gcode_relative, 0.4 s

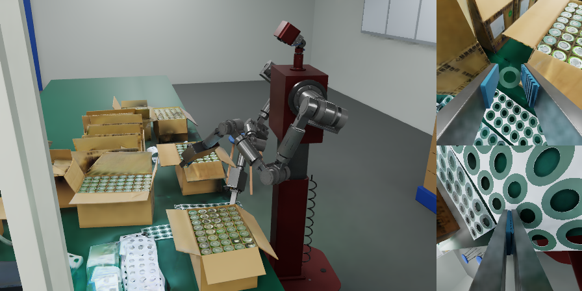R 291 114 16, 26 45 -85, -37 -77 -52, 0. L 487 46 205, 50 -53 -69, -74 -67 -3, 29. Camera 527 1774 917, -10 -93 -34, -99 10 0

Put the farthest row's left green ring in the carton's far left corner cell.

T2 G91 G1 X-7.2 Y-60.0 Z0.3 A0.4 B-0.9 C0.2 S24.9
